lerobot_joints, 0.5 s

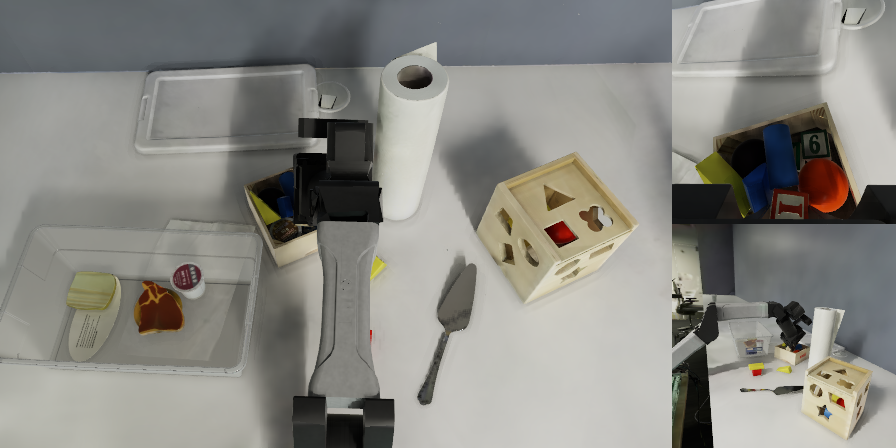R joints -3 141 143 -52 -23 1, 587 34 65, 62 35 -70, 19 -94 -30, 29. Camera 142 -8 780, 51 0 -86, -2 -100 -1
{"j1.pos": -3.1, "j2.pos": 141.1, "j3.pos": 143.3, "j4.pos": -51.7, "j5.pos": -22.7, "j6.pos": 0.6, "grip.pos": 40}

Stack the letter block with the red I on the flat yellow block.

{"j1.pos": -3.3, "j2.pos": 136.8, "j3.pos": 140.7, "j4.pos": -50.0, "j5.pos": -22.2, "j6.pos": 0.6, "grip.pos": 32}
